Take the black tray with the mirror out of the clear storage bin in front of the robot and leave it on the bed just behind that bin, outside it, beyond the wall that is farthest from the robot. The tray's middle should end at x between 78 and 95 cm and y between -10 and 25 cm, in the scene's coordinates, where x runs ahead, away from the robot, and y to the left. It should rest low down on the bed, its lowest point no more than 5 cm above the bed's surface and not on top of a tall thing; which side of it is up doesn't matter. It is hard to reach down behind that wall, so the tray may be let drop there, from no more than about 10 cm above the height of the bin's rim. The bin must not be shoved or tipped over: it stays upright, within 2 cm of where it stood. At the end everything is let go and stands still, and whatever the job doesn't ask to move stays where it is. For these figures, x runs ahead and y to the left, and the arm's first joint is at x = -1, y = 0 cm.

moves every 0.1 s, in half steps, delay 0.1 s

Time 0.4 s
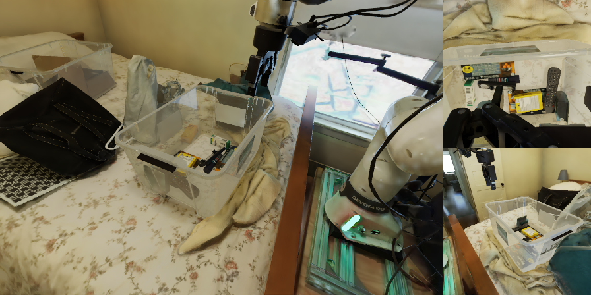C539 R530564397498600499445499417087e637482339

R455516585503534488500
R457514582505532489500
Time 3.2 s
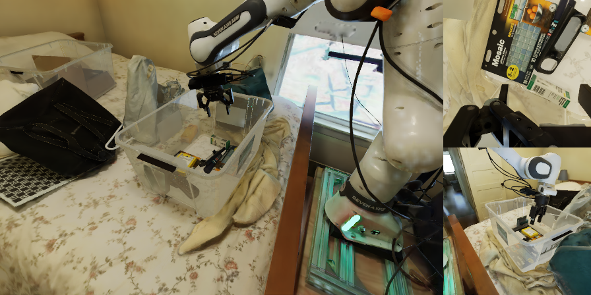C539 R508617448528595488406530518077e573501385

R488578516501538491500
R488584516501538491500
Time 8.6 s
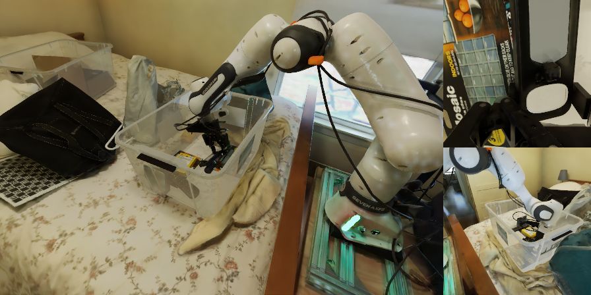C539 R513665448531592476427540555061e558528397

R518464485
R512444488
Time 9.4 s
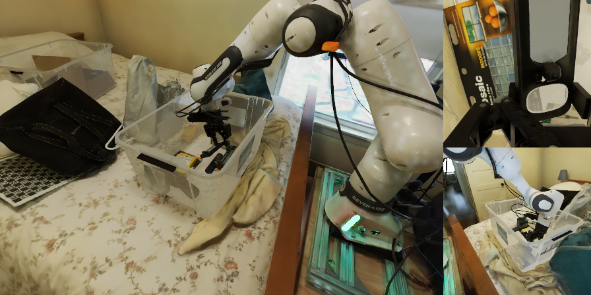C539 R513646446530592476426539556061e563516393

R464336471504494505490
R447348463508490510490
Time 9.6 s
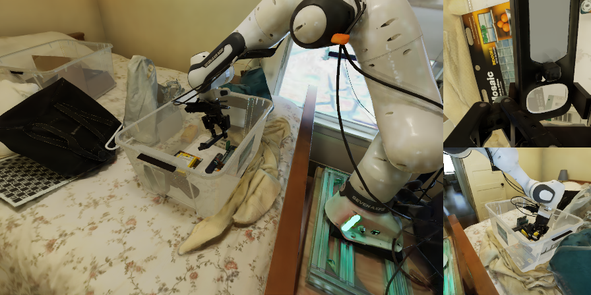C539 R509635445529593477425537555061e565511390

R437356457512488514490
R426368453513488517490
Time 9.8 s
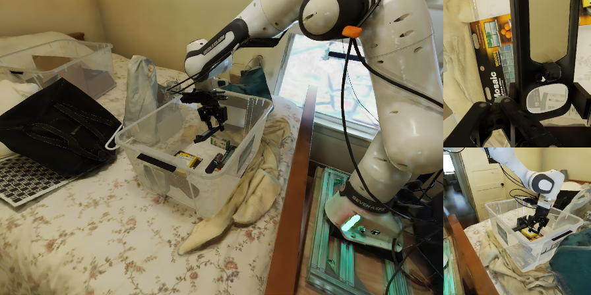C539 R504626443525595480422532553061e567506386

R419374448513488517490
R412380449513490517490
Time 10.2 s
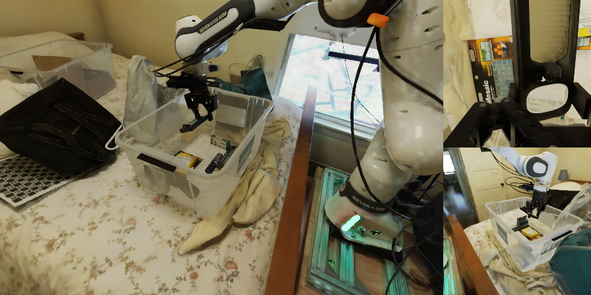C539 R490609434517597486416522550061e570500379

R399382462516490519490
R397382465516490519490
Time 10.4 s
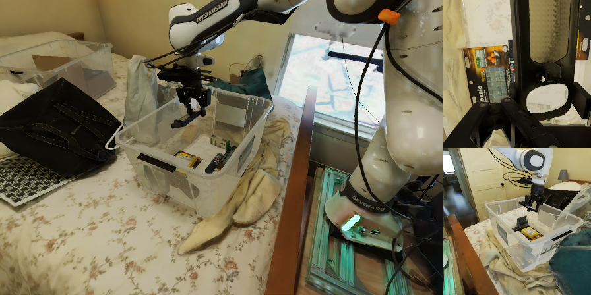C539 R482602430513599489414516548061e570498376

R396382467516490519490
R427412481513494513490
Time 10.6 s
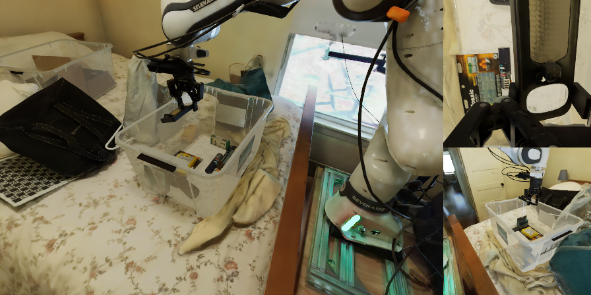C539 R474594426508599492412510546061e571497374

R459442498510496506490
R487468511508500502490
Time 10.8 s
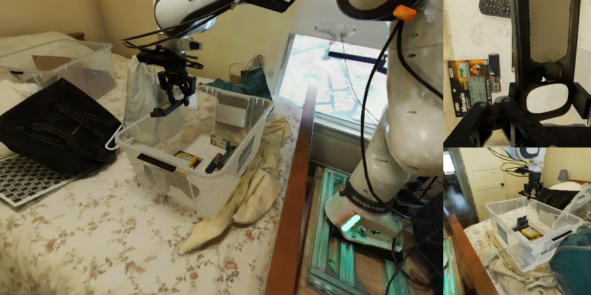C539 R469590424504600494411506544061e571497372

R499480518505500499490
R500482519505500499490
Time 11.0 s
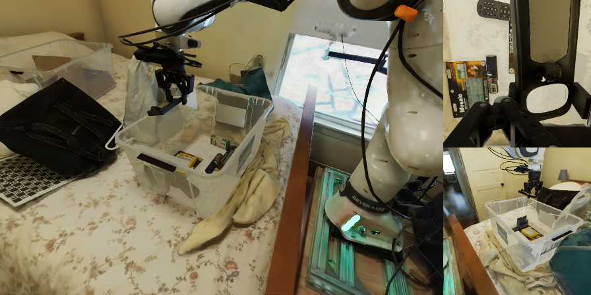C539 R469589424504600494411506544061e570496372

R500482519505500499490
R501484514
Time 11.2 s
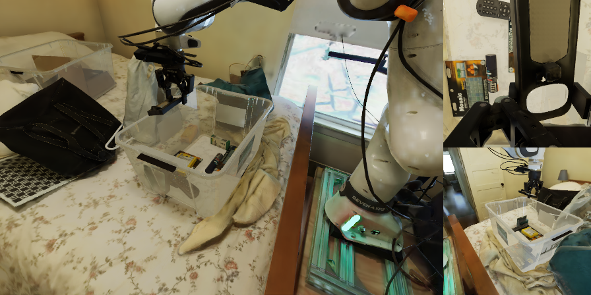C539 R469589425504600496410506544061e571496372

R502488508
R502494501
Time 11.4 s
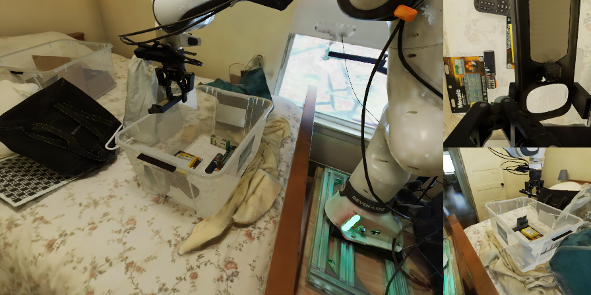C539 R469588427504600497411505544061e571496373

R502496497
R502500497
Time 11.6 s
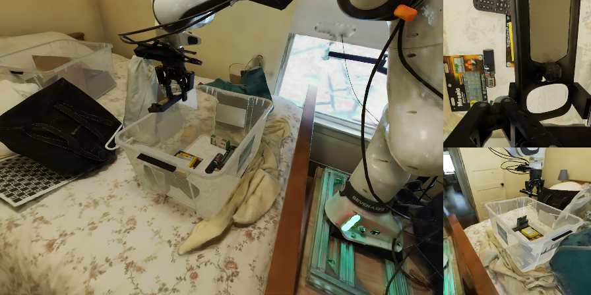C539 R469587427504600497411505544061e571496373

hold
hold
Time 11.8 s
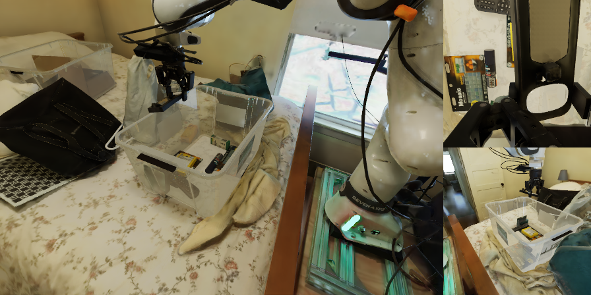C539 R469587426504600497411505544061e571496373

hold
hold
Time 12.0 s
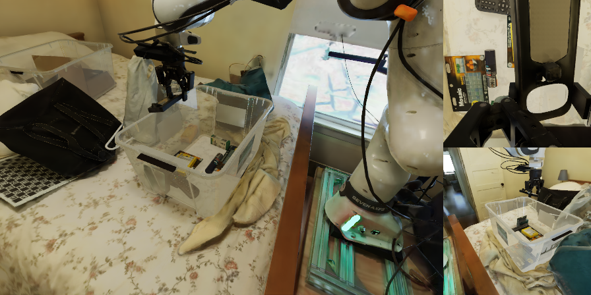C539 R469587426504600497411505544061e571497373

hold
R476500504502500504490
R454500507505500508490
R424500513507500511490
R402504518510500515490
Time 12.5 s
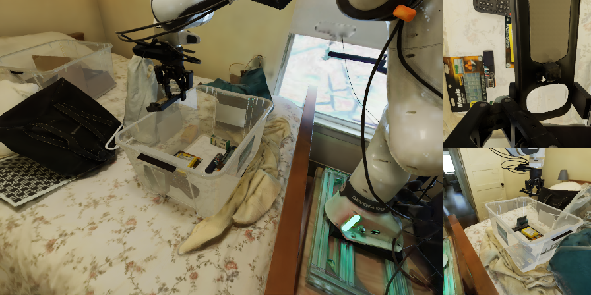C539 R466586426503600497410504544061e569498373

R395508523508500517490
R388510523510500518490
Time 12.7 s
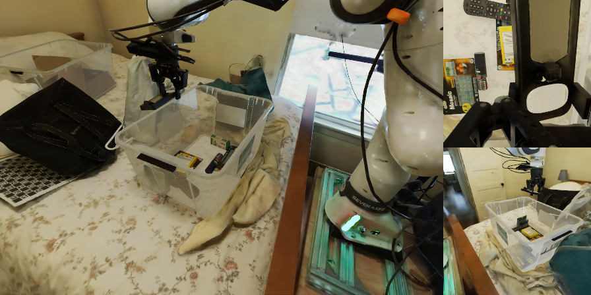C539 R460586427499600499410500545061e567500374

R385510524510500518490
R386508522510500518490
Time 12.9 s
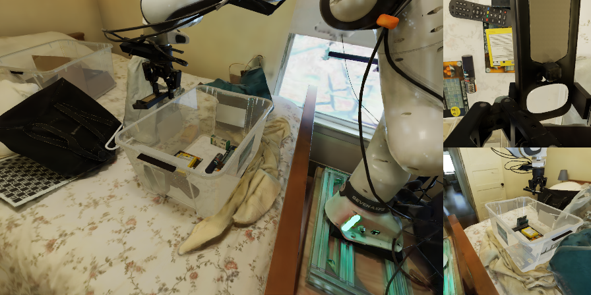C539 R454586429496600501411496545061e564503375

R383508520512500519490
R380510520513500522490
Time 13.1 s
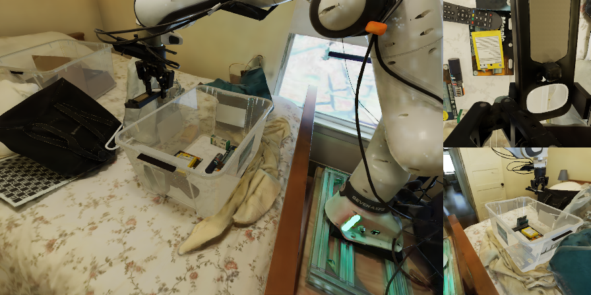C539 R447586430492600502411492545061e560507376

R383512520513500522490
R387526520513500522490
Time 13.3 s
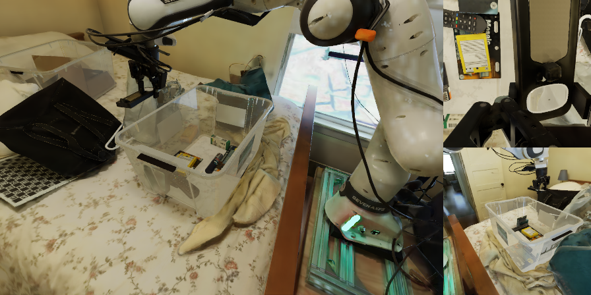C539 R440587431487599505411487544061e557511377

R387538520513500522490
R395542518512500519490
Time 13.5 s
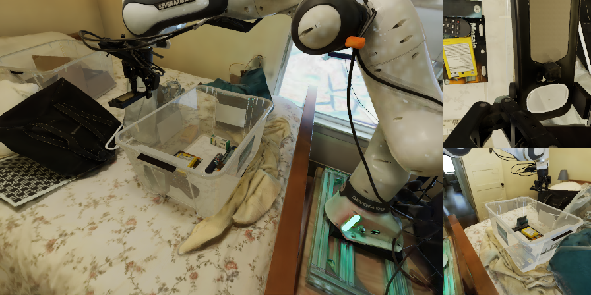C539 R433589432483598507412482544061e554515378

R406558515510500515490
R416570515508500510490
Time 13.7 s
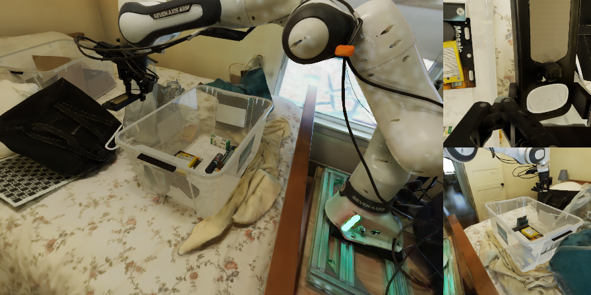C539 R428593433480598508413479544061e551521379

R427570512506498509490
R437578511506498506490
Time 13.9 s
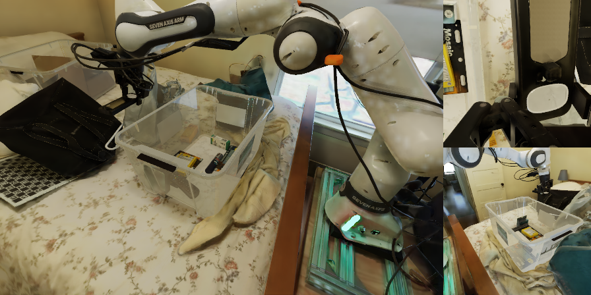C539 R424598434479597508413478544061e548527380

R448586508506498506490
R456578503506498506490
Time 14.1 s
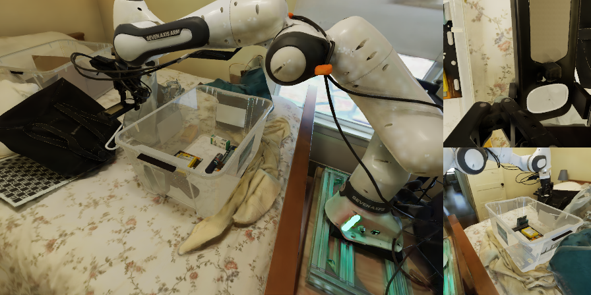C539 R422604435480598509413478544061e546533381

R464570501506498506490
R469560500506500506490
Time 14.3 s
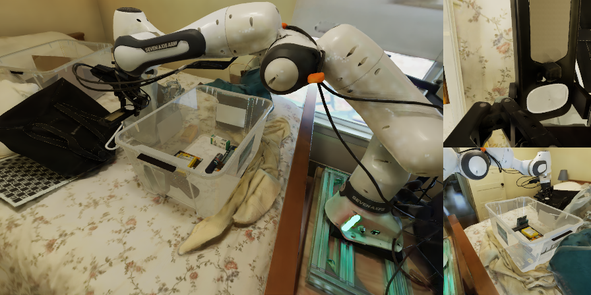C539 R421611436480598509413478544061e544537381

R473544498506500506490
R476530497506498506490
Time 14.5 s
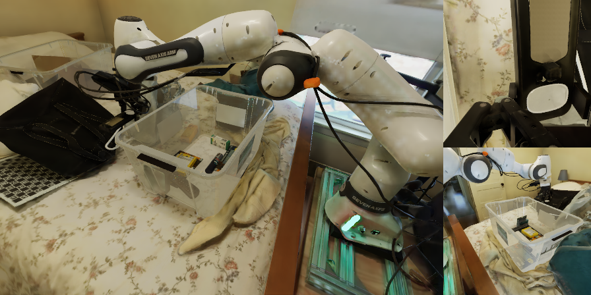C539 R420615436479597509413478544061e544540382

R479516496506498506522
R480506495506498506522
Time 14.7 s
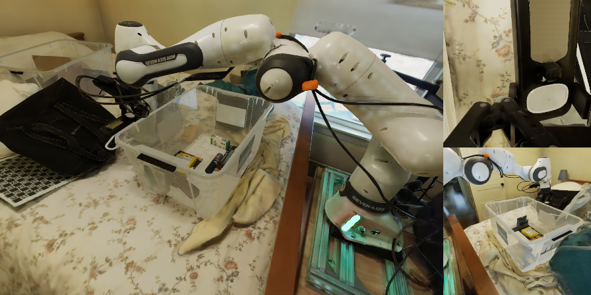C539 R420617436479597509413477544061e543541382

R480500495504498505522
R483500494504498505515
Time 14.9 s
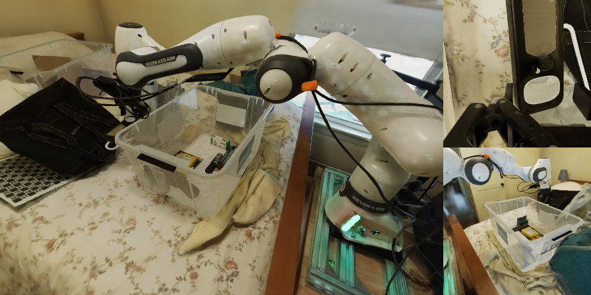C539 R420617436479597509413477544077e543541382

R483486494504498505505
R485474493
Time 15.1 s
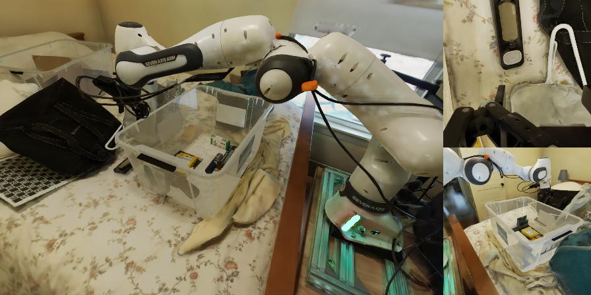C539 R419617436478597509413476544083e543541382

R488446493
R493422493
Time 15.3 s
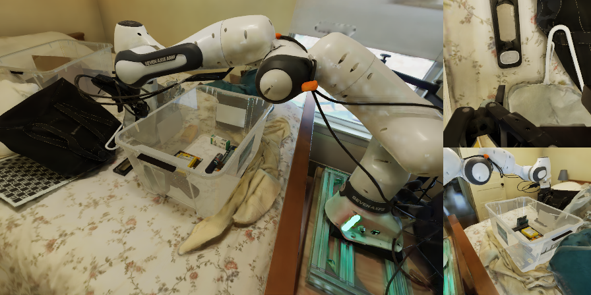C539 R418614436477597510414475544082e543541381

R505400489
R518388485
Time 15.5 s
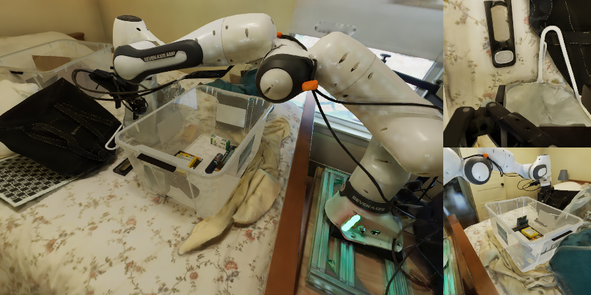C539 R417609436475596510414473544082e544539381

R531384479500500496505
R542384474500500496505
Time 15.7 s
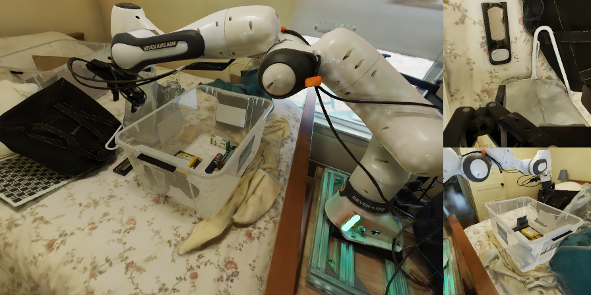C539 R417600436474596511414472543083e545536381

R539422475500500493500
R535458477500500493500
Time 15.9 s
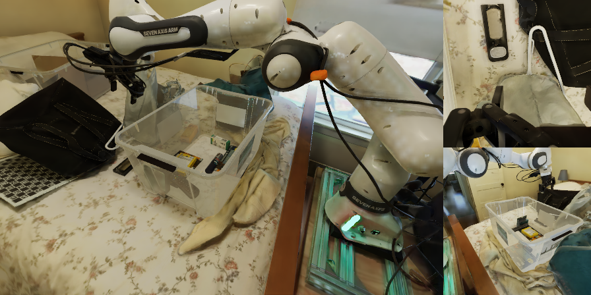C539 R418591435474596511414472543087e546531380

R529490483500500493500
R523508488
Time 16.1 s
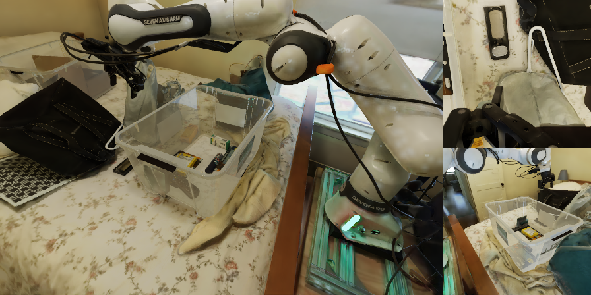C539 R419588434475596511414473543087e547529379

R520510491
R515506490
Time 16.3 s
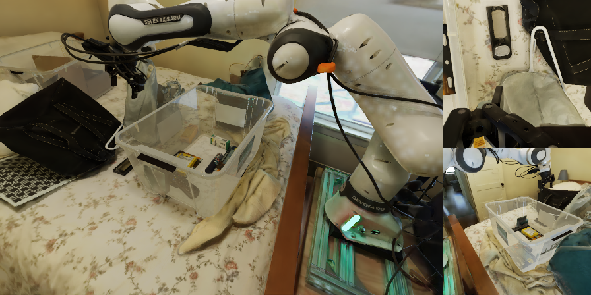C539 R420590434476596511414474543087e547528379

R511500490
R508498491
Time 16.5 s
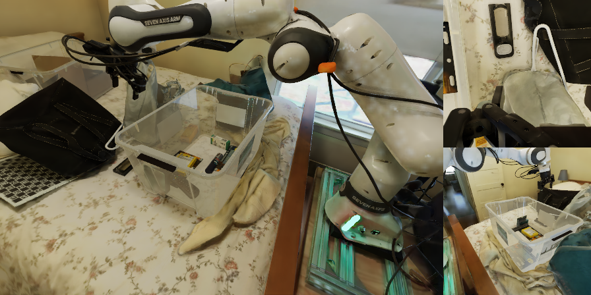C539 R421590434477597511414474543087e547527379

R506500494
R502502497
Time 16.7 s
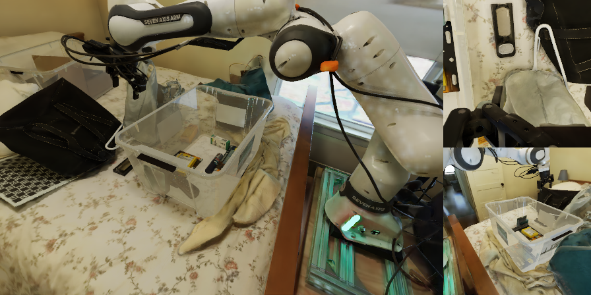C539 R422589433478597511413475543087e548526378

R498504499
R495504501
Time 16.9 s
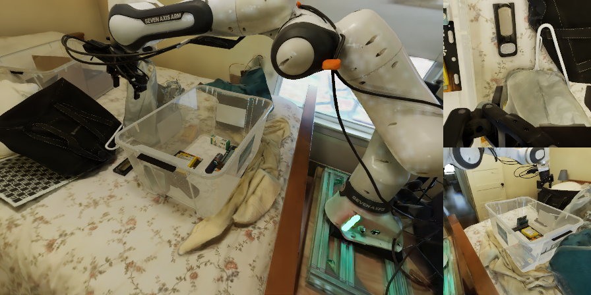C539 R423589433478597511413475543087e548525378

R493504500
R493502500
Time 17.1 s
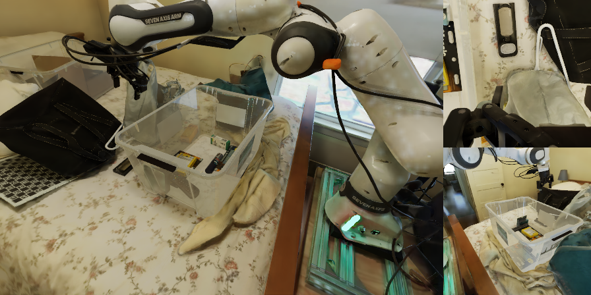C539 R423590433478597511413475543087e548525378

R495500501
R495500501
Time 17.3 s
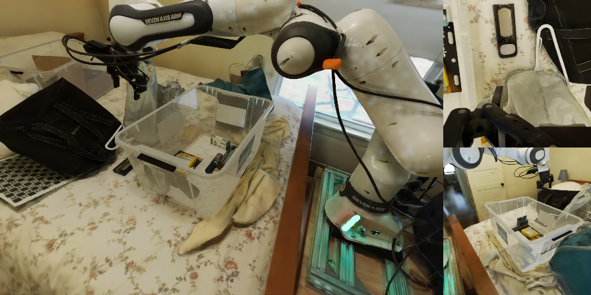C539 R422590433477597511414475544087e548525378

R496502502
R496502502
R496502502
R496502502
R496502502
R496502502
R496502502
R496500502
R496500502
hold
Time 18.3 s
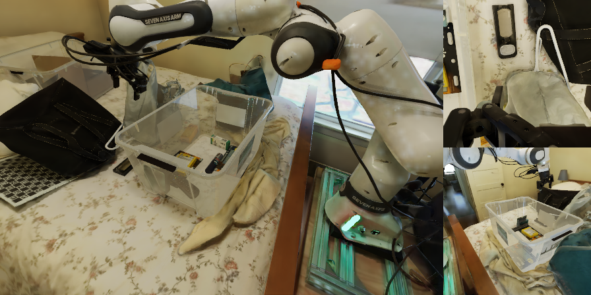C539 R422590433477597511414475544087e548525378

hold
hold
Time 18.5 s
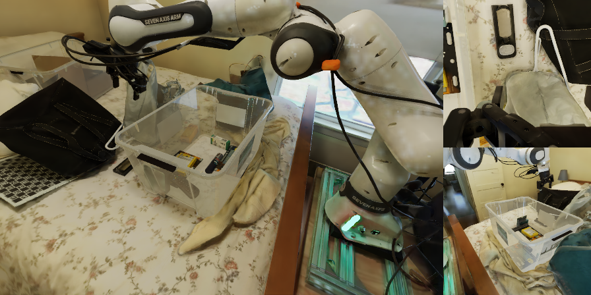C539 R422590433477597511414474543087e548525378

hold
hold
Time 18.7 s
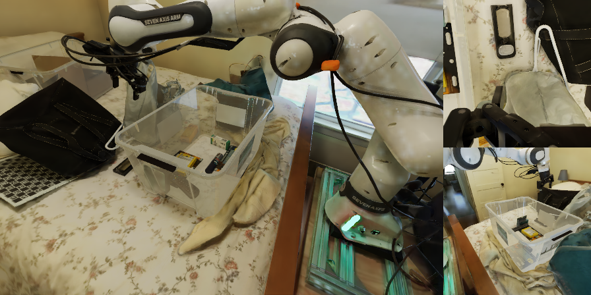C539 R422590433477597511414474543087e548526378

done
